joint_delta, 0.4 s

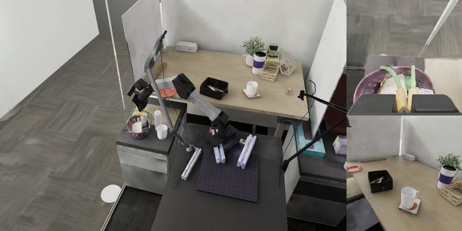R joints 18 152 125 -29 -10 -15, 563 202 181, 46 34 -82, 59 -81 0, 0. Camera -665 928 1354, 58 -48 -66, -65 -76 -1

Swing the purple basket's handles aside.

R469502499503500500500
